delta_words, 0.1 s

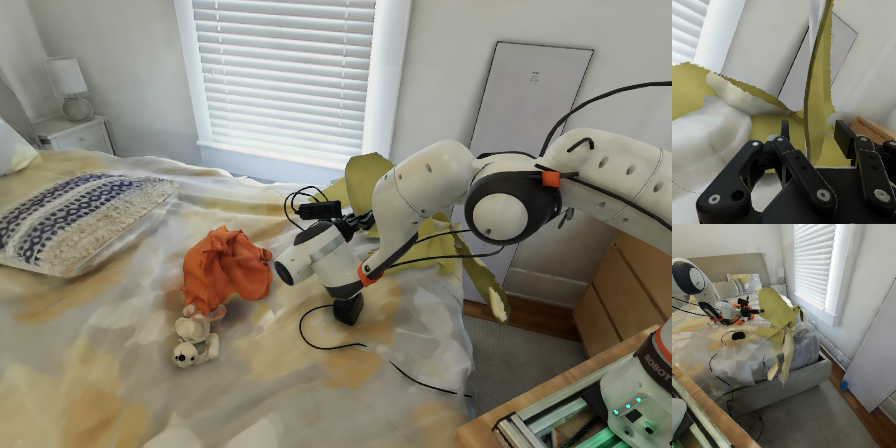R 107 546 879, 61 -2 79, 71 -42 -56, 52. Camera 712, 2 56 83, 100 -4 0

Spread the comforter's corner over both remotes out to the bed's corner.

R right 5 down 4 near 1 cw 3 tipright 1 close 41
